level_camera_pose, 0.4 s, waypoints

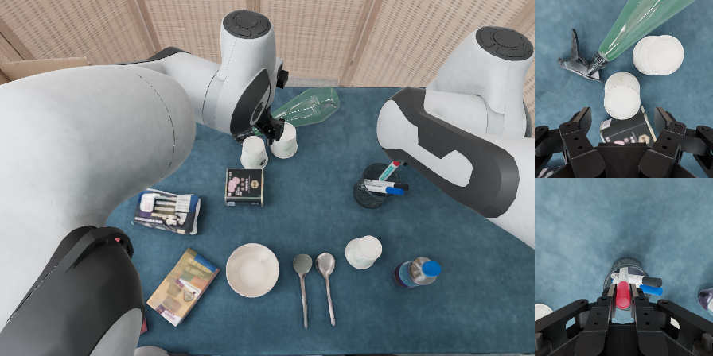R 297 659 313, 0 100 0, 52 0 -85, 14. L -21 711 388, 1 100 0, 92 -1 -40, 70. Camera 848, 1 93 37, 100 -1 0
R574665328500600500552500415014 L495678347501600500592499460070

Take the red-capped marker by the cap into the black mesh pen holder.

R574670328499600500552501415000
